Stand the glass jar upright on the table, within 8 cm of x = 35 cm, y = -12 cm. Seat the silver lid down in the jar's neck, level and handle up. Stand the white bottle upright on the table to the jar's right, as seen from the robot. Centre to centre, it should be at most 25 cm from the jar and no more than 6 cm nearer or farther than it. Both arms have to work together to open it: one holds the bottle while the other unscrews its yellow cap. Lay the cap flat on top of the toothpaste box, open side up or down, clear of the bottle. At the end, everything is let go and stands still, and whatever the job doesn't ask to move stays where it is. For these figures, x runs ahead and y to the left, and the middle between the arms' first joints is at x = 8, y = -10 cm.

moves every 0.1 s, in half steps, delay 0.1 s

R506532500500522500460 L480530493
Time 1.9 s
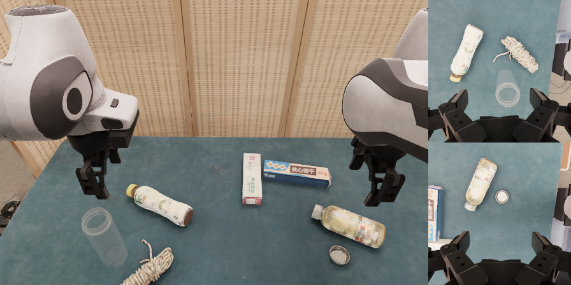C542 R571613340499600500495500400085e565529222 L444611346500600502498502400085e441529226

R510566497500544500460 L459560488
R516606497500566500460 L433602479496500500500
R518640493498580500460 L412634470
R520656491496588500472 L416628470494502500500
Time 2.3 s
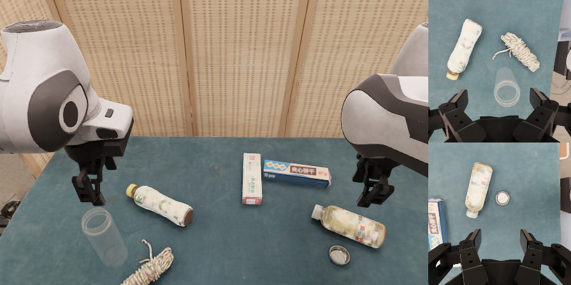C542 R573622340500600503468503405044e563528224 L438620345500600502499502400085e441529226

R520662491494592502482 L431612476494504500500
R520660493494592502491 L457570486496504500500
R518658495494592502500 L476540495
R518656497494592502500 L486520501
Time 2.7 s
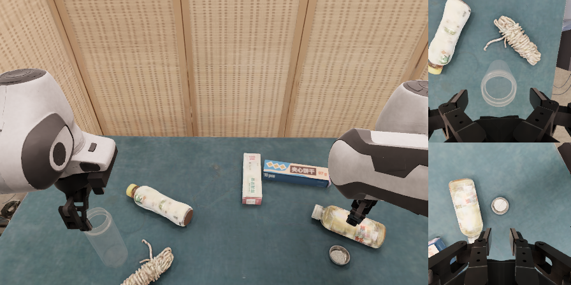C542 R577646339501600503424503435026e560524238 L431633341501600501500501400085e441528229

R516658497494592504500 L488512503498506502500
R514638495494580504500 L488512501498506502500
R510622495494568504500 L488512501498506502500
R502582496494544504500 L490512501
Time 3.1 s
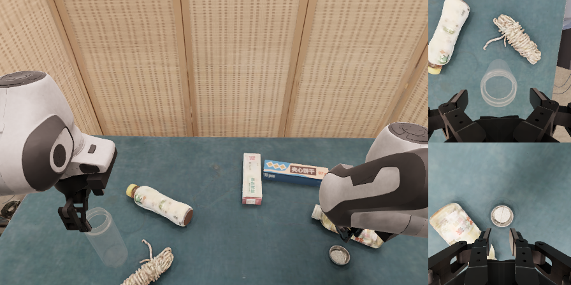C542 R579662339502600502406502466026e561521253 L430633341500600501499501400085e441527230

R498550498496524504500 L492510500
R496524500498512502500 L496508500
R496510506500506502500 L498504500
R494506506
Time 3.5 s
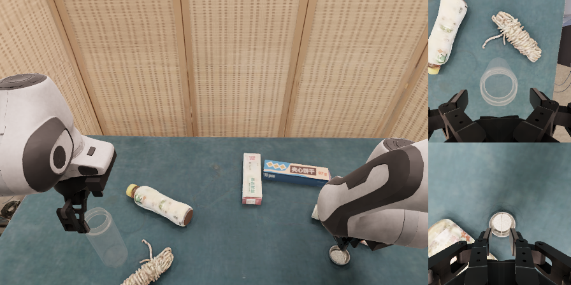C542 R580668338501600500403501475026e563521262 L429634341500600500497500400085e441527231

R494506504
R496506502
R498508502
R498506502
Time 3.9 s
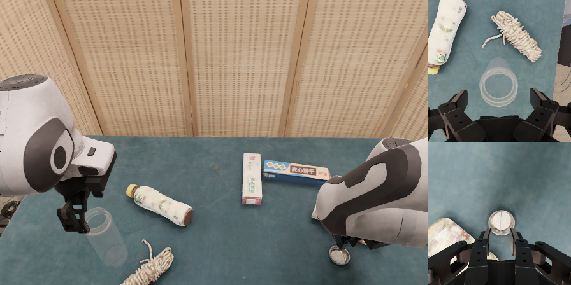C542 R579668338501600501403501476026e563521262 L429635341500600499497499400085e441527231

R498506502
R498506502
R500504502
hold
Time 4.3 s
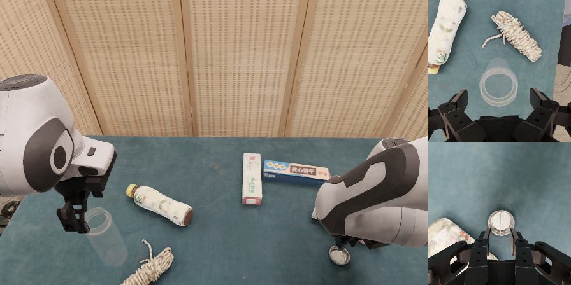C542 R579669339500600501403500477026e563521263 L429635341500600500497500400085e441527231

hold
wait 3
R500506498 L500508500
R500512496500502500500 L500518498
R498526496 L500540498
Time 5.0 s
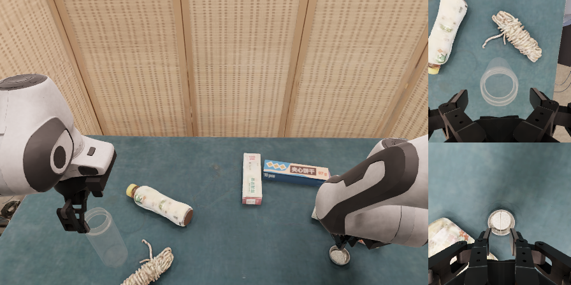C542 R579669339500600501403500477026e564521265 L429634342500600500497500400085e441526232

R498538494 L500560496
R498546494 L500574494
R500550492 L500580494
R500544492 L500572494
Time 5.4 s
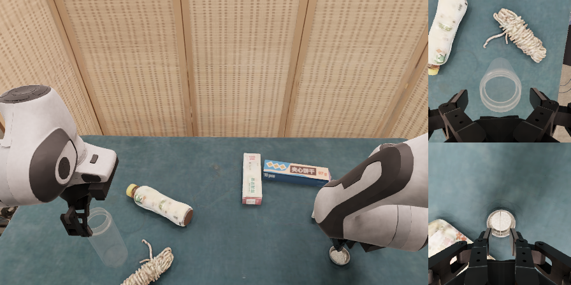C542 R579674339499600501402500478026e566521270 L429641342500600502497502400085e441525234

R500536494 L500562496
R500524496 L498544498
R500512500 L498532498
R502504502 L498522498
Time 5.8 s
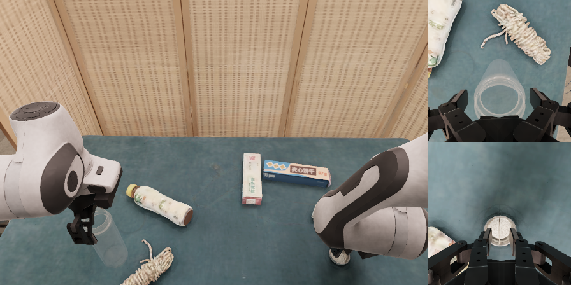C542 R579679338499600500402499479026e569522276 L429647342500600501497501400085e440524240

L498516496
L498514496498498500460
L498512496498498500460
R502500498500500498474 L500512496498500500460
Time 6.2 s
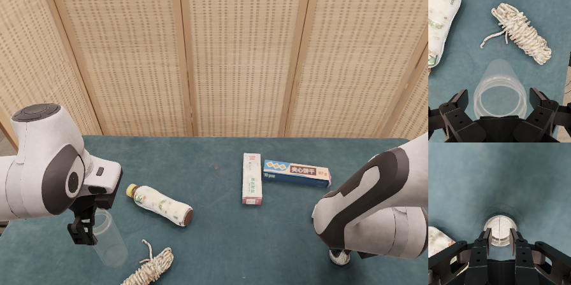C542 R579679338499600500402500478026e569523277 L429648342500600501497501400068e440523240

R500500498500500498474 L500510498500500500460
R500500498500500498475 L502510496500500500460
R500498498500500500490 L502508496500500500460
L502490496498500500460
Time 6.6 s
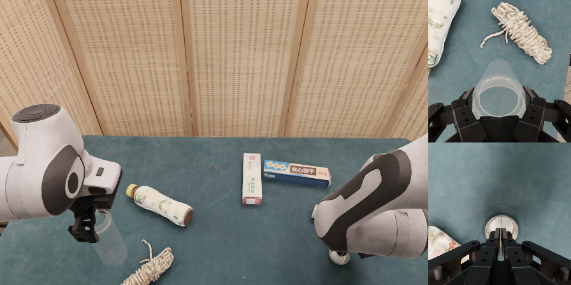C542 R579679339500600500402500478003e569523277 L429648342500600501497501400064e440523241

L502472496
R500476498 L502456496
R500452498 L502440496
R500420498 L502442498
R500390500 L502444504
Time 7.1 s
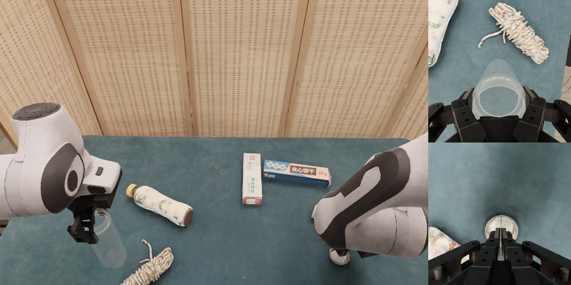C542 R579677338499600499402499479003e568522273 L429647341500600498498498400064e440524240

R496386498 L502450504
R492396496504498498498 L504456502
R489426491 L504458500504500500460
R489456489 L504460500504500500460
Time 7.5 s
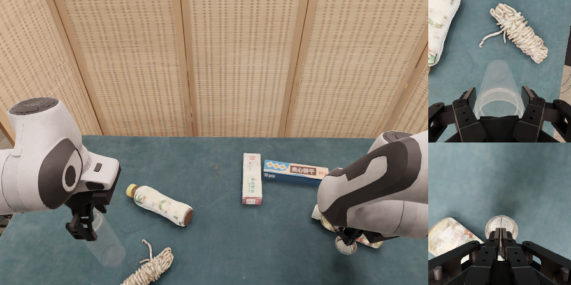C542 R580663340501600499402501479003e562521261 L429644342500600499498499400051e441524238

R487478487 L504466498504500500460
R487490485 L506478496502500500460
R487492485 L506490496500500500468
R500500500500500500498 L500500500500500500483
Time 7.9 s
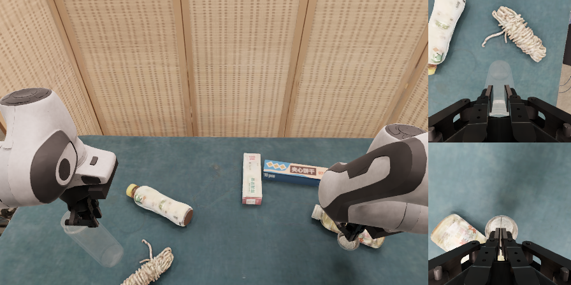C542 R580662340501600499402501479003e561521257 L429639342500600501498501400005e441525234

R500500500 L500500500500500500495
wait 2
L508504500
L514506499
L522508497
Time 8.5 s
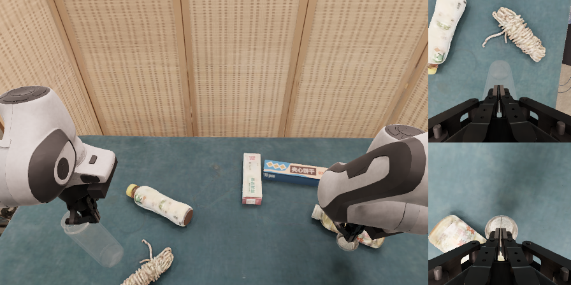C542 R580662340501600499402501479003e561521257 L429639342499600501497501400001e441526233

L528510497
L532514496
L536514494
L536516494
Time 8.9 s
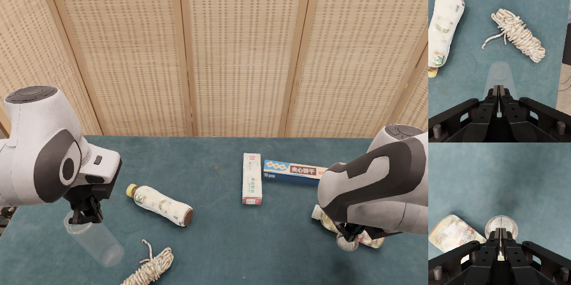C542 R580662340501600499402501479003e561521257 L431639342498600501495501400001e441526233

L536516494500494496499
L536516494502494496499
L536518494502494496499
L536518496502494496499
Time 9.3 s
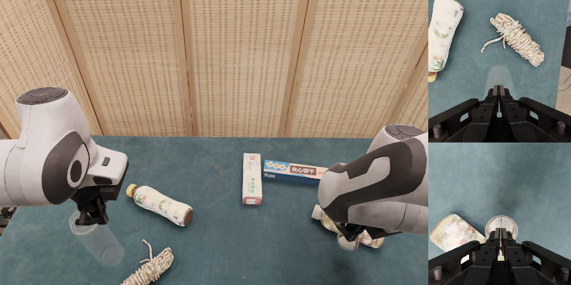C542 R580662340502600500402501479003e561521257 L434640341498600500495500400001e441526233

L536518496502494496499
L538516498504494496499
L538514498504494496499
L534502500504494494540
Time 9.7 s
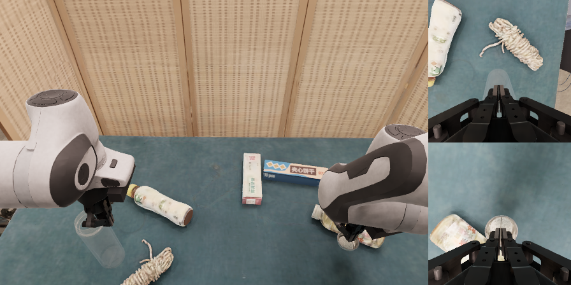C542 R580662340502600500402501479003e561521257 L437641340497600499495499400001e441526233

L530488500502494494540
L514470499502494494540
L500456500500494494540
L470460504500494496540
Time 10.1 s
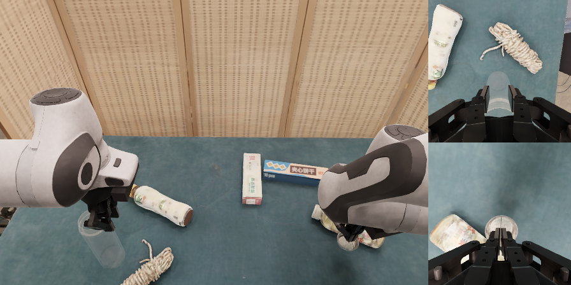C542 R580662340502600500402501479003e561521257 L439638340498600499495499400040e440527231

L444470507502494494540
L432486505500496496531
L430496504500498496519
L452502502498500498506
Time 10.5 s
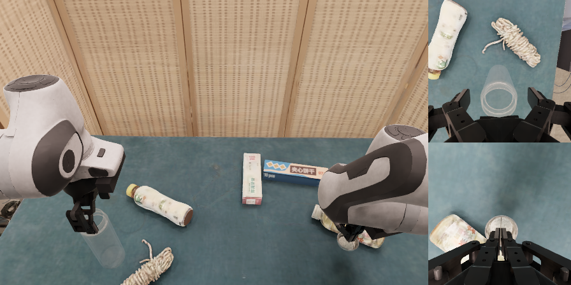C542 R580662340502600500402501479003e561521257 L430634340500600501498501400084e441528229

L474504503
L488504505
L492504504
L492504504
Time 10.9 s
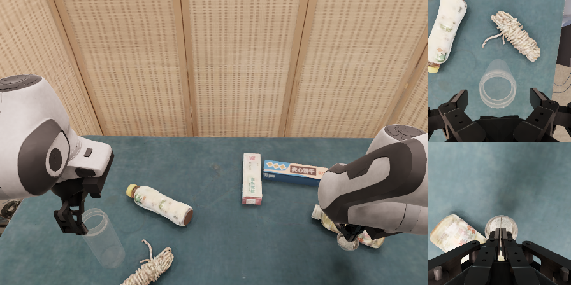C542 R580662340502600500402501479003e561521257 L429634340500600501498501400085e441528229

L494506504
L494506504
L496506504
L496506504
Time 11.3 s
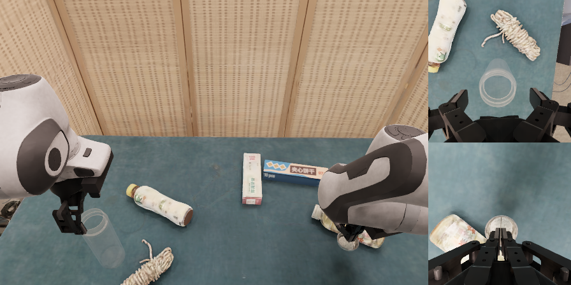C542 R580662340502600500402501479003e561521257 L428634340500600500497500400085e441528229

L498504504
L498504504
hold
hold
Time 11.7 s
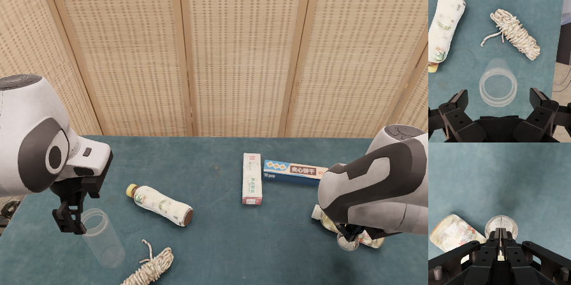C542 R580662340502600500402501479003e561521257 L428634341500600499497499400085e441527231

hold
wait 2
L500510500
L498520500
L498542500
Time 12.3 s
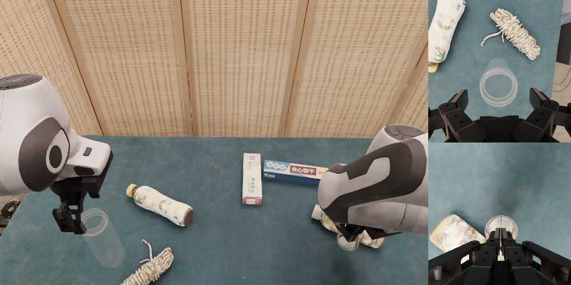C542 R580662340502600500402501479003e561521257 L427635341500600499497499400085e441526233

L498562498
L500576494
L502578494
L502568494
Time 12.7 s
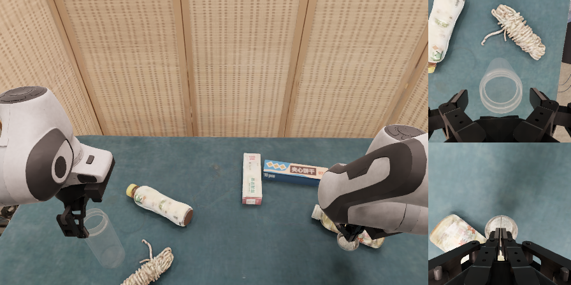C542 R580662340502600500402501479003e561521257 L427644342500600500497500400085e440524238

L502554494
L502536496
L502522496
L502514496
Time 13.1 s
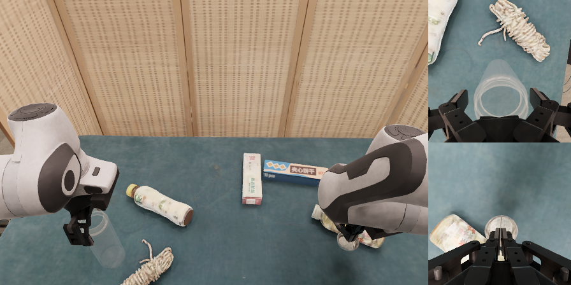C542 R580662340502600500402501479003e561521257 L427649341500600499497499400085e440523242

L502508496
L502506494
L502506494
L502506494504498500460
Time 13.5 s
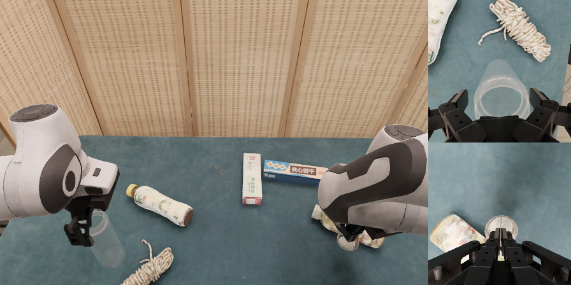C542 R580662340502600500402501479003e561521257 L427649342500600499497499400085e440523243

L502506494504498500460
L502504494502498500460
L500500496502498500460
L500498496502498500460
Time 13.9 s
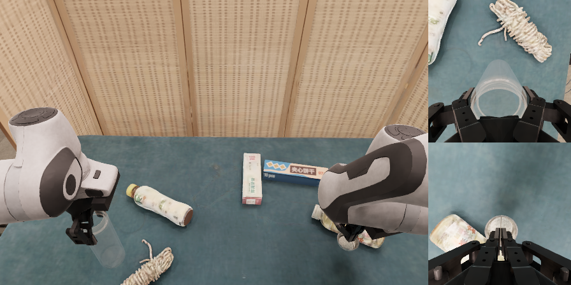C542 R580662340502600500402502479003e561521257 L427650341500600500497500400063e440523243

L500498496502498500460
L500482496502498500460
L500468496
L500450498
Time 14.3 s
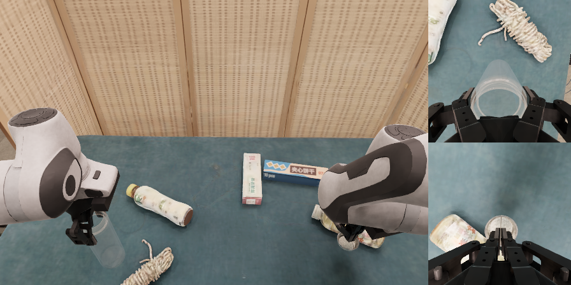C542 R580662340502600500402502479003e561521257 L427650341500600500498500400063e440523241

L500434498
L502428502
L500424504
L500438508
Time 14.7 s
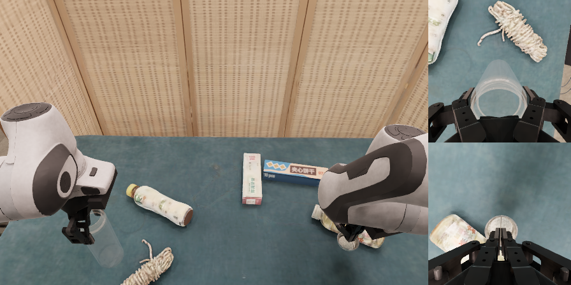C542 R580662340502600500402502479003e561521257 L427643340501600501498501400063e440525236

L500454508
L500466508
L500474506
L500474506
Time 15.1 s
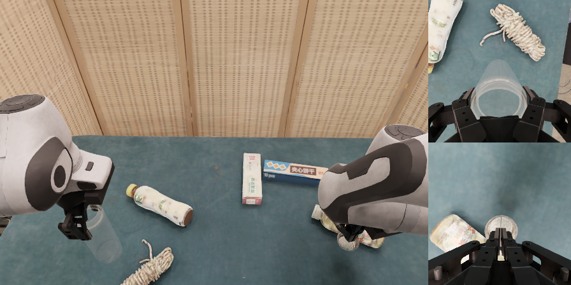C542 R580662340502600500402502479003e561521257 L427642340501600501498501400063e440526233

L500474506
L500476508
L502482508
L504490504
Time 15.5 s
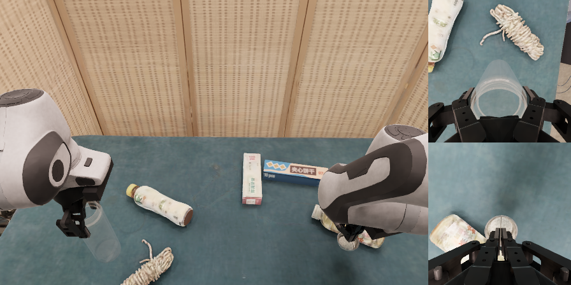C542 R580662340502600500402502479003e561521257 L427639341500600500498501400063e441526233

L504498500
L504502498
L504502498
L504502498
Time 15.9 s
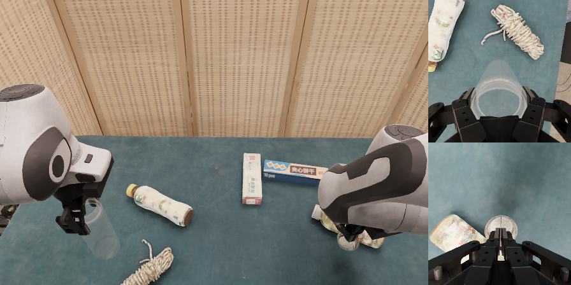C542 R580662340502600500402502479003e561521257 L427638341500600500498500400063e441526233

L504502498
L504502498
L502502498
hold
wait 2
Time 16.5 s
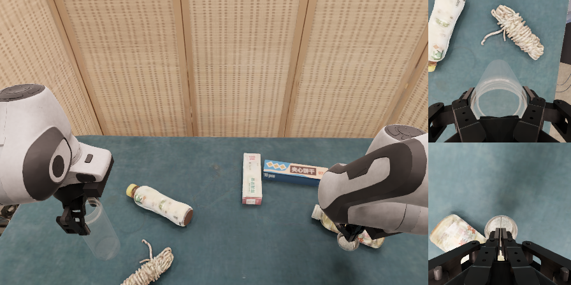C542 R580662340502600500402502479003e561521257 L427638341500600500498500400063e441526233

hold
hold
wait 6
L524474497
L546448494
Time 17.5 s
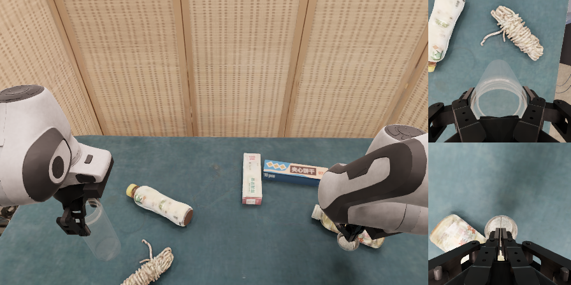C542 R580662340502600500402502479003e561521257 L428638341500600500499500400063e441527231

L579416488
L603390487
L627392483
L641406481
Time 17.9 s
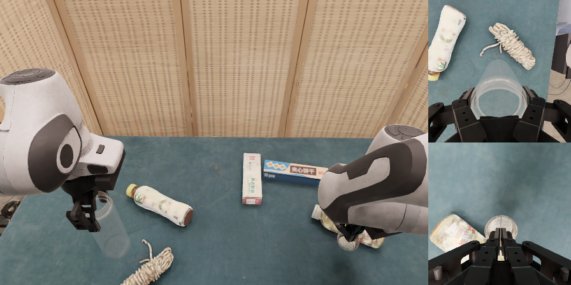C542 R580662340502600500402502479003e561521257 L440626338501600500498500400063e441531223

L653440476
L657466476
L657496476
L657516476
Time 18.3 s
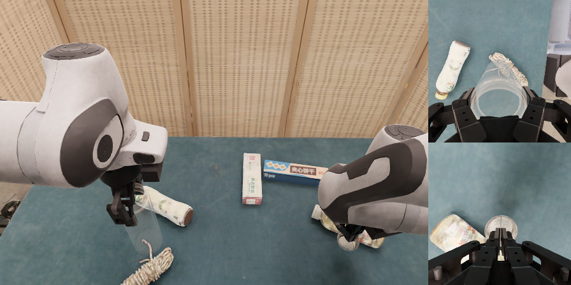C542 R580662340502600500402502479003e561521257 L464620333501600502498502400063e439535216

L647546480
L642572487
L626604494
L614628494492500500490
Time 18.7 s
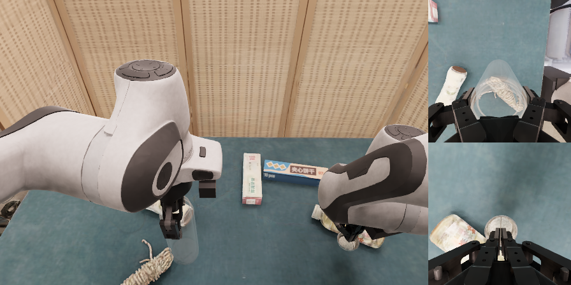C542 R580662340502600500402502479003e561521257 L484626329500600504498504400063e438533220

L590626495490500501490
L572616496490500501490
L550586499492500498490
L536562502494500498490
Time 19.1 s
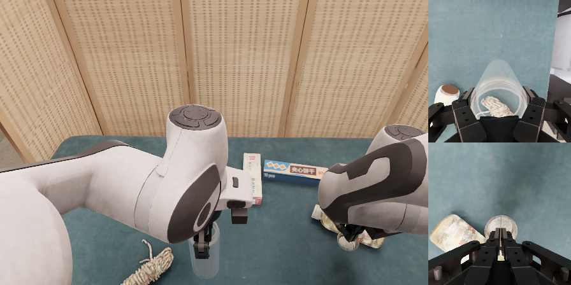C542 R580662340502600500402502479003e561521257 L493642328499600502498502400063e442527231

L528546503
L524538501
L522536501
L520538499
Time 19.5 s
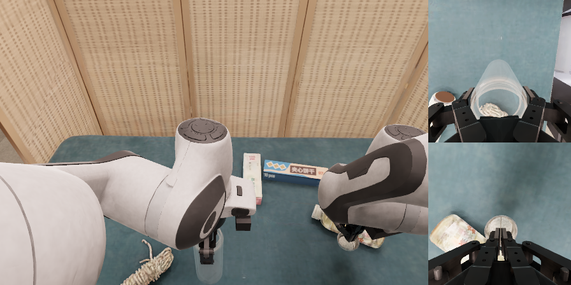C542 R580662340502600500402502479003e561521257 L494647328499600502498502400063e444524238

L520532499
L520526499
L520518499
L520514501
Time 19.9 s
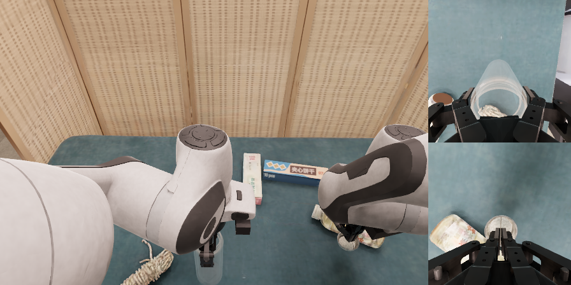C542 R580662340502600500402502479003e561521257 L494649328499600502498502400063e445524240

R488464499498500502498 L520512499496500498522
R474430495496498504498 L516510497496500498522
R458380496496496508498 L512510497496500498522
R444340501499494510498 L508508496496500500516
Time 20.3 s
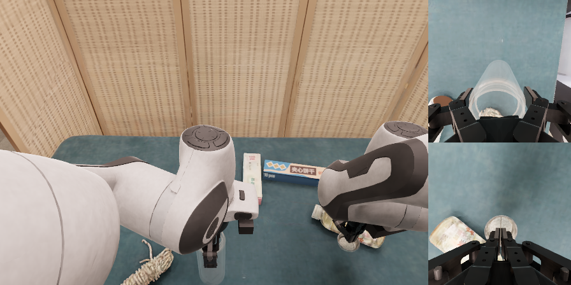C542 R578657338501600496402500478003e559522249 L496650329500600502498502400082e445523242

R434318503501494512498 L502480498
R430312502501492512498 L500452500
R422320498499492514498 L498420500
R414332496497492514498 L494394498
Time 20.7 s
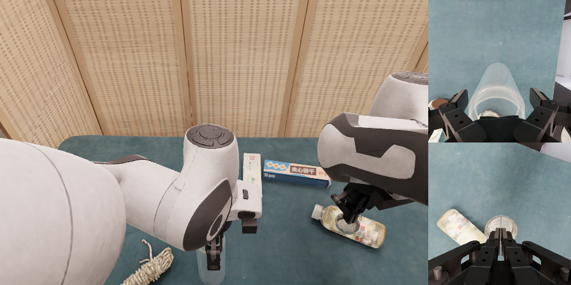C542 R569630337498600494403497474003e554527230 L498648329500600499498499400085e445523242

R394354497495494516498 L469382518502506498500
R376370498493494516498 L446378537504512494500
R352406496491494516498 L410426571501522490500
R333434493491494514498 L383474598499528486500
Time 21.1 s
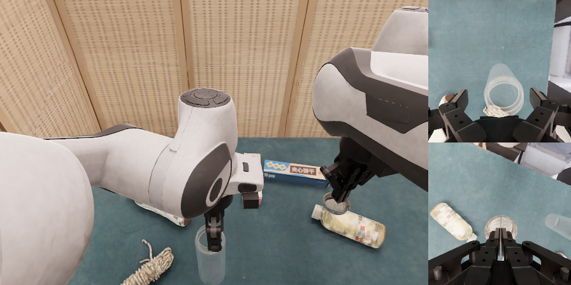C542 R553609334491599492405490470003e554531220 L496633334505600499496499400085e442524239

R321472491491494512498 L366516615497532486500
R317498487491494511498 L364542625495534486500
R321530487489494511498 L375558631493536486500
R325552491487494513498 L385564634491538484500
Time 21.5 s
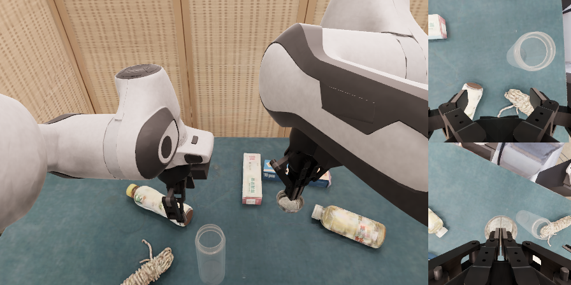C542 R527606329488599490407485467003e556531219 L477636351516599497482500402085e441522250

R336580500487494513498 L395580632491538484500
R346604506487494515498 L402592627493538482500
R374604508487496513498 L418610614493538480500
R398594507485498513498 L427622602495536478500
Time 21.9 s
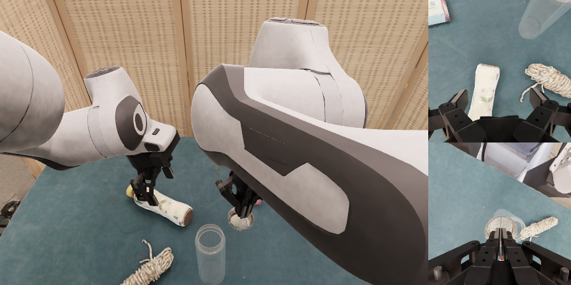C542 R506617327485598488409481463003e556529224 L462649368523597490466498406085e442522276

R430564510487500511498 L446604581495530482500
R453536512490502509498 L457582566497526486500
R467518514492502508498 L478540545499518490500
R471508514494502508498 L492504530504512492500
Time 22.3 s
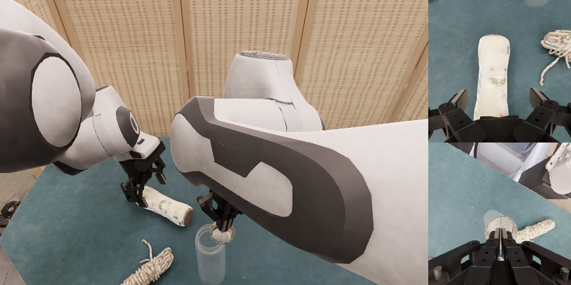C542 R501624326484597484410479462003e555526230 L454667377528595483455497411085e444528297

R471506514494502508498 L499480516504510492500
R471506514494502508498 L500468508506508492500
R473506511494502506498 L500468502504506492500
R478506509494500504498 L500468500504506494500
